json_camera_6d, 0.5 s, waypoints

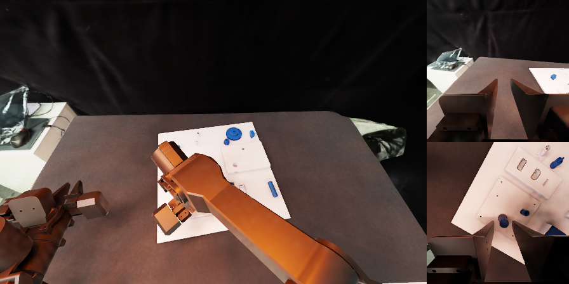R -61 167 493, -15 45 88, 74 -54 40, 32. L -343 109 435, -20 -57 80, 98 -16 13, 23. Camera 556, 1 -59 -81
{"right": {"position": [-0.061, 0.167, 0.493], "rotation": [-0.658, -0.710, 0.251, 0.738, -0.542, 0.401], "gripper": 0.032}, "left": {"position": [-0.343, 0.109, 0.435], "rotation": [-0.055, -0.804, -0.592, 0.978, -0.162, 0.130], "gripper": 0.023}}

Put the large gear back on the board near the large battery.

{"right": {"position": [-0.062, 0.172, 0.502], "rotation": [-0.658, -0.710, 0.252, 0.738, -0.542, 0.401], "gripper": 0.008}, "left": {"position": [-0.343, 0.109, 0.435], "rotation": [-0.054, -0.806, -0.590, 0.978, -0.161, 0.131], "gripper": 0.023}}
